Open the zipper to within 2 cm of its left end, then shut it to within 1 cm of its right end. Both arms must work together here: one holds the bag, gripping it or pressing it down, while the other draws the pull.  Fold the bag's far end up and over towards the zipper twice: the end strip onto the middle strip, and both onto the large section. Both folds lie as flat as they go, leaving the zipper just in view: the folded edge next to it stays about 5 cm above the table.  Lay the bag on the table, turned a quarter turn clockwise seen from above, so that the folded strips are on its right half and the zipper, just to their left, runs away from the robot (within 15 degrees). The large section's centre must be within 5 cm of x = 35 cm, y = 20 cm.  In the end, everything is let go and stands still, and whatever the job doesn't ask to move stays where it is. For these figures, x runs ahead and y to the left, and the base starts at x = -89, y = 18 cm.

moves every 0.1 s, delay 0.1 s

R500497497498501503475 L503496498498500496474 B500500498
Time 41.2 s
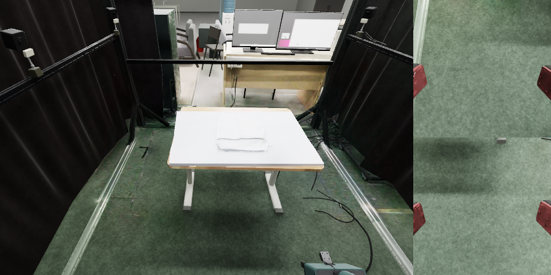C538 R601705321500585552600501499086e609635210 L398711304499584554600501501086e392633194 E500538

R501492495497503507474 L506495494494500492474
R501488492495505511487e525495502 L510491493491500489486
R501485489493506513500e533493503 L513487492490499486500
R502483485492507514500 L517484490488499483500
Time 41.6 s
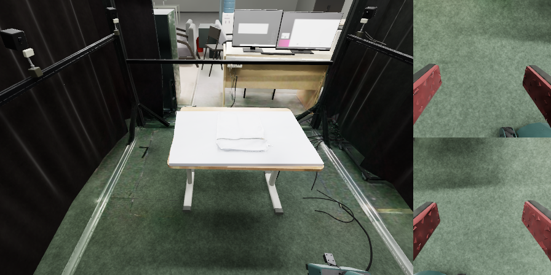C538 R601702316490589544599515492062e615633210 L402707302513588545599485502062e385632197 E500538

R500480484491509516500 L520482488486498481500
R498478482490511517500e521494499 L524478487485496480500
R497476480490513517500e521493497 L528476486484495480500
R497475478489514516500 L533474486483494481500
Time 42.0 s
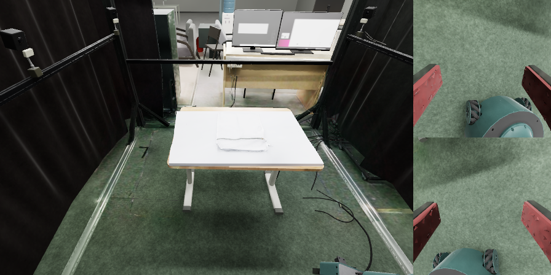C538 R600692306473591532588537470062e623631209 L414696295540589524589456515061e378632205 E500538

R494474477488515516500 L536473485482493481500
R491474476489518515500 L540472483482491482500
R490474474489519513500 L543471483482490484500
R487474474488520510500 L547471482482488487500
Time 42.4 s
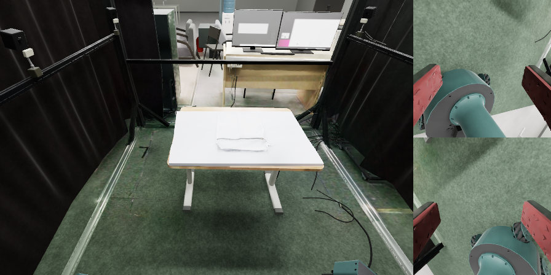C538 R596683296462589525570545445062e623631205 L429686290557581510574444537061e382634209 E500538

R485474474488521508500 L549471481481487489500
R482474474488522506500 L552471480481486492500
R482475474488522505500 L553472481481486495500
R480476475488522502500 L555473481482486497500
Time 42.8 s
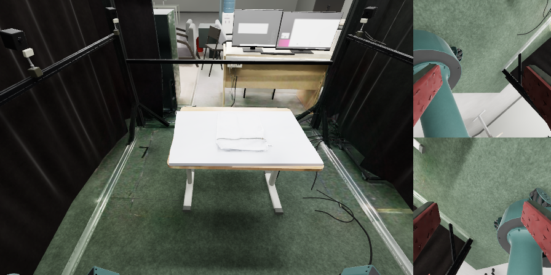C538 R589672284461590521543538418062e615633201 L451673282566575501556450566061e397636210 E500538

R479477476487522500500 L555474480482485499500
R478479478488522499500 L554476480482485500500
R478480479488521498500 L553477481483485502500
R479482481489519497500 L550479483484487503500
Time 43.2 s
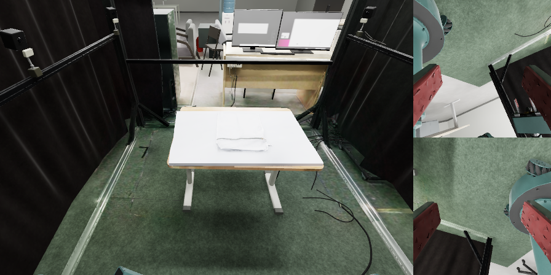C538 R579663272470595513510516402062e601634202 L476661274565576496536473590061e421635209 E500538

R479483483490518496500 L547481484484488504500
R481485485491516496500 L541484486486489504500
R483487487492514496500 L537485488488490504500
R486490491493511497500 L529489490490492504500
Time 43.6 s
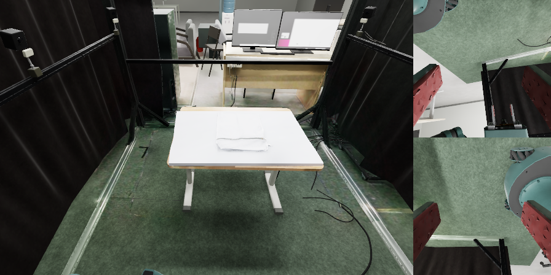C538 R572657266478597506490504401062e590635205 L491655269562578492522492597061e436631209 E500538

R489493494495509498500 L522492492493494503500
R495496497498505499500 L511497495496497501500
R499498500 L503500497
L500501498
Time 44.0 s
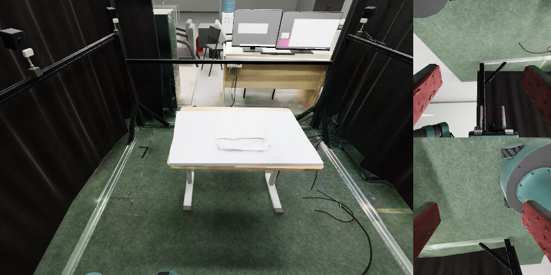C538 R569655264480598503483500401062e584634208 L497652268561579491517498599061e443628209 E500538

L500501498
L500502498
hold
hold
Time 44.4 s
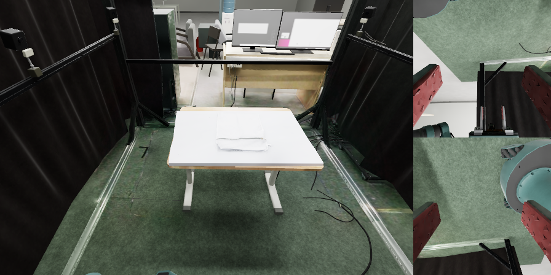C538 R569655264480598503483500402062e584634208 L497653267561579491517499599061e443628209 E500538

B505499501
B510498501
B515497501
B518496501
B519496501
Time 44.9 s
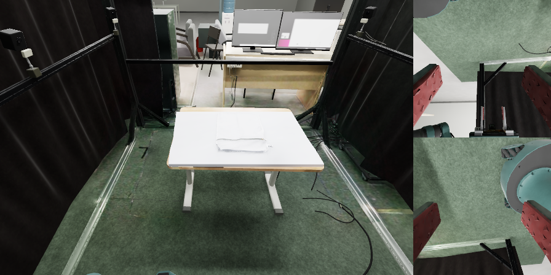C538 R569655264480598503483500402062e584634208 L497653267561579491517499599061e443628208 E500538

B519496502
B519496502
B519496502
B519496502
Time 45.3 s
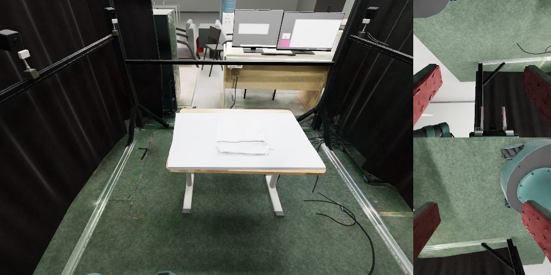C538 R569655264480598503482500402062e584634208 L497653267561579490517499599061e443628208 E500538

B519496502
B519495502
B519495502
B519495502
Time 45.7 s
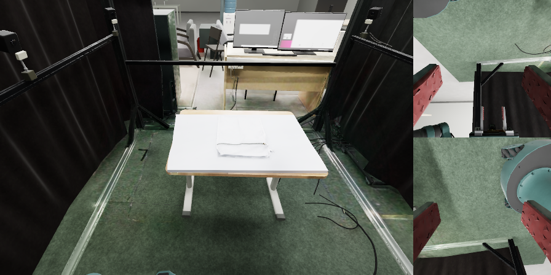C538 R569655264480598503482500402062e584634208 L497653267561579490517499599061e443628208 E500538

B518496501
B518496501
B518496502
B519496502
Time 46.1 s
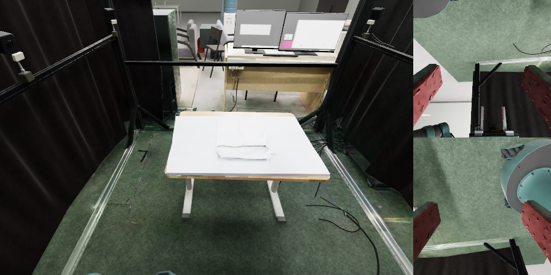C538 R569655264480598503482500402062e584634208 L497653267561579490517499599061e443628209 E500538

B519496502
B519496502
B519495502
B519495502
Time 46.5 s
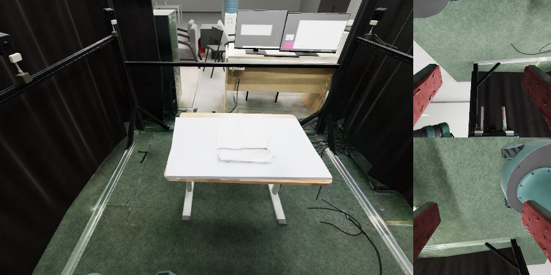C538 R569655264480598503482500402062e584634208 L497653267561579490517499599061e443628208 E500538

B519495502
B519496502
B519496502
B519496501
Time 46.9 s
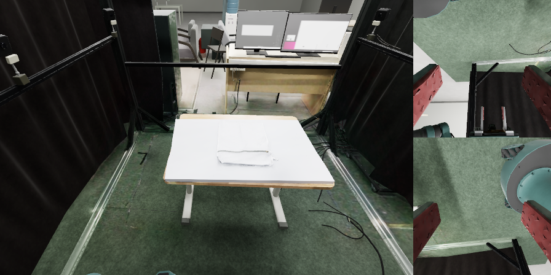C538 R569655264480598503482500402062e584634208 L497653267561579490517499599061e443628208 E500538

B519496501
B518496502
B518496502
B518495502
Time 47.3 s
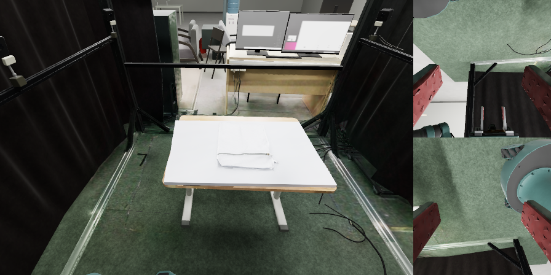C538 R569655264480598503482500402062e584634208 L497653267561579490517499599061e443628208 E500538

B519495502
B519495502
B519496502
B519496502
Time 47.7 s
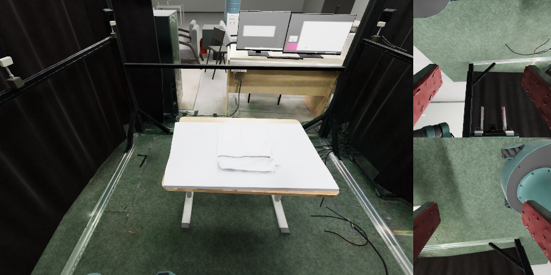C538 R569655264480598503482500402062e584634208 L497653267561579490517499599061e443628208 E500538

B519496502
B519496502
B519495502
B519495501
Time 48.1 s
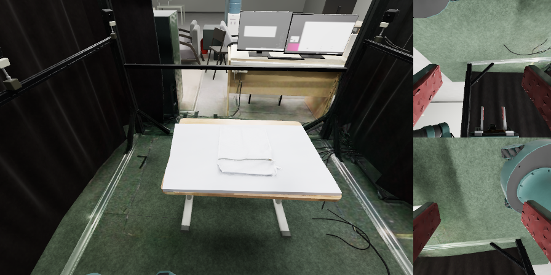C538 R569655264480598503482500402062e584634208 L497653267561579490517499599061e443628208 E500538

B519495501
B519496501
B519496502
B519496502
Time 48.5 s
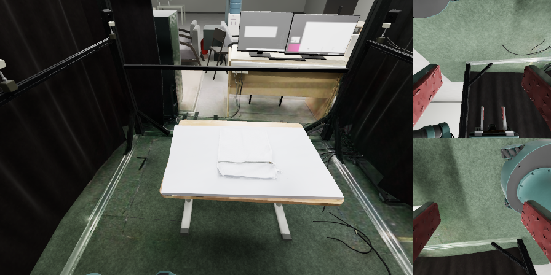C538 R569655264480598503482500402062e584634208 L497653267561579490517499599061e443628208 E500538

B519496502
B519496502
B518496502
B518495502
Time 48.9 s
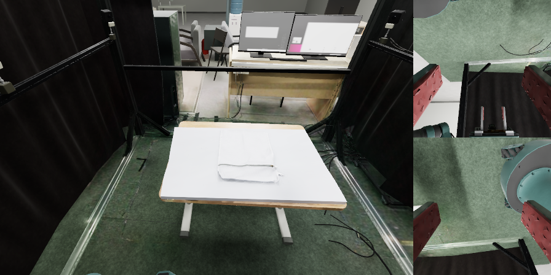C538 R569655264480598503482500402062e584634208 L497653267561579490517499599061e443628208 E500538

B518495502
B519495502
B519496502
B519496502
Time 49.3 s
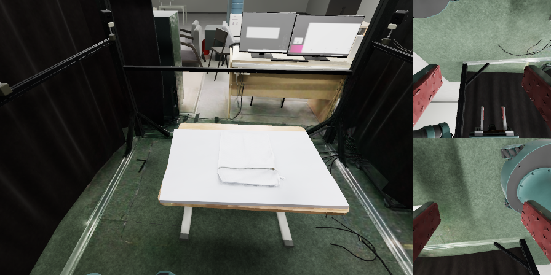C538 R569655264480598503482500402062e584634208 L497653267561579490517499599061e443628208 E500538

B519496502
B519496502
B519495502
B519495502
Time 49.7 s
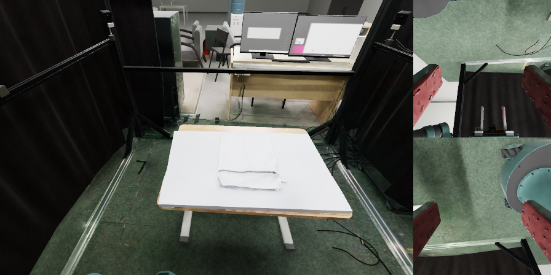C538 R569655264480598503482500402062e584634208 L497653267561579490517499599061e443628208 E500538

B519495501
B519496501
B519496502
B518496502
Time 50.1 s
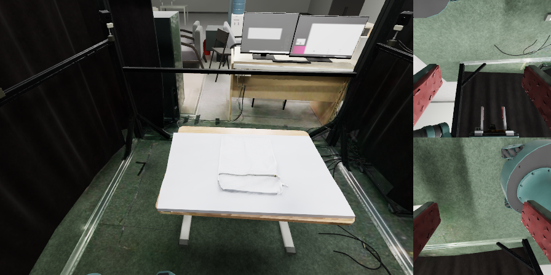C538 R569655264480598503482500402062e584634208 L497653267561579490517499599061e443628208 E500538

B518496502
B518496502
B519496502
B519495502
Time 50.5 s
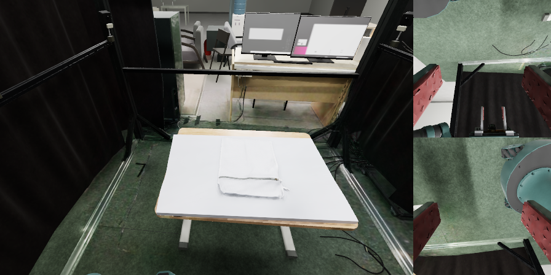C538 R569655264480598503482500402062e584634208 L497653267561579490517499599061e443628208 E500538

B519495502
B519495502
B519496501
B519496501
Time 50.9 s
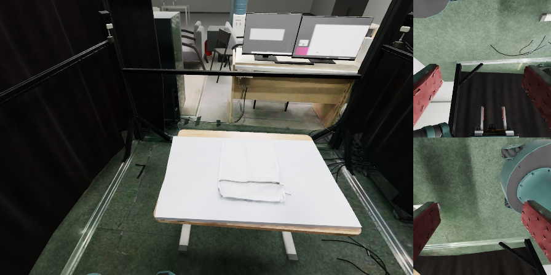C538 R569655264480598503482500402062e584634208 L497653267561579490517499599061e443628208 E500538

B519496502
B519496502
B519495502
B518495502
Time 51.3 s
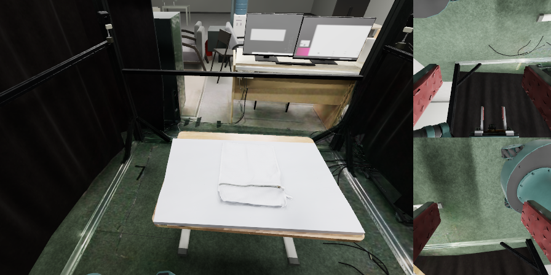C538 R569655264480598503482500402062e584634208 L497653267561579490517499599061e443628208 E500538

B518495502
B518496501
B519496501
B519496502
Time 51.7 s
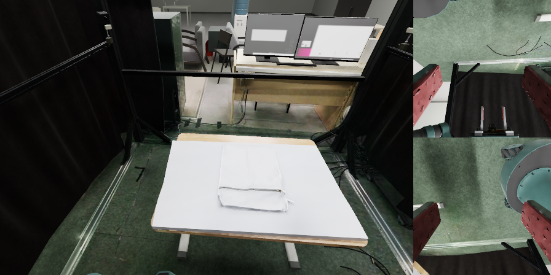C538 R569655264480598503482500402062e584634208 L497653267561579490517499599061e443628208 E500538

B519496502
B519495502
B519495502
B519495502
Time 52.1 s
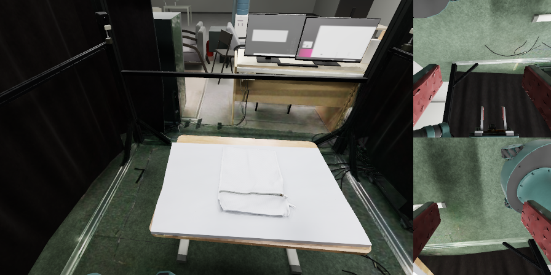C538 R569655264480598503482500402062e584634208 L497653267561579490517499599061e443628208 E500538

B519496502
B519496502
B518496502
B518496502
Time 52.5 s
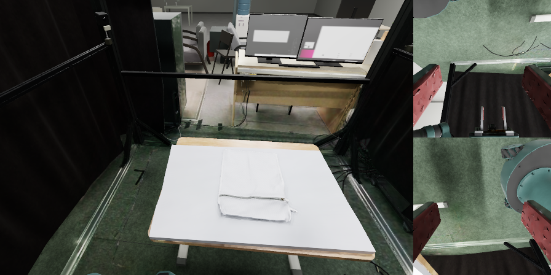C538 R569655264480598503482500402062e584634208 L497653267561579490517499599061e443628208 E500538

B518496502
B519495501
B519495501
B519495502
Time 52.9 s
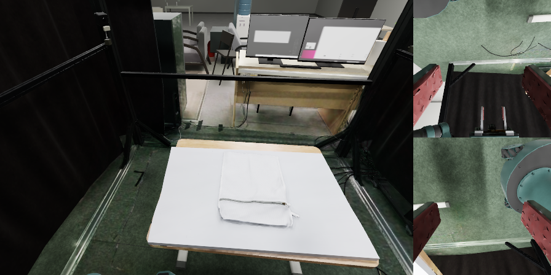C538 R569655264480598503482500402062e584634208 L497653267561579490517499599061e443628208 E500538

B519496502
B519496502
B519496502
B519496502
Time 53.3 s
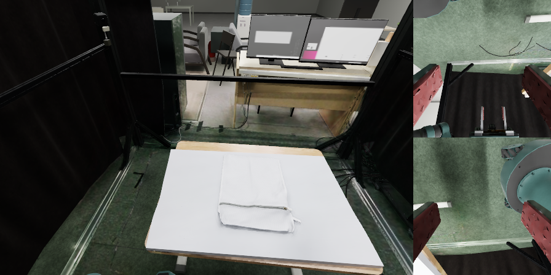C538 R569655264480598503482500402062e584634208 L497653267561579490517499599061e443628208 E500538

B519495502
B518495502
B518495501
B519496501
